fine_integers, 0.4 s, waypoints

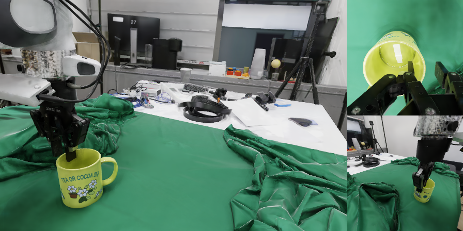R 366 80 99, 0 0 -100, -4 100 0, 36. Camera 88 -293 347, 86 38 -34, 42 -91 6
36647,7978,9895,-706,31387,31,3560

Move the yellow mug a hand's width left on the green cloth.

36411,7722,18330,-602,31395,86,3504
